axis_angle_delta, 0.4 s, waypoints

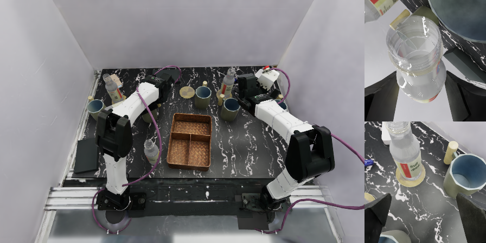R 444 -307 181, 65 -67 -35, -71 -70 1, 90. L 394 281 164, 35 66 -67, -67 -33 -67, 59. Camera -98 44 853, 50 1 -86, 1 -100 -1

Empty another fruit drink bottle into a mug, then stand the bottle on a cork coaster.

right position: 0.0 0.0 0.0; gripper: 9.1
left position: -1.1 1.3 1.3; rotation: 0.90 0.43 -0.03 10.6; gripper: 1.8
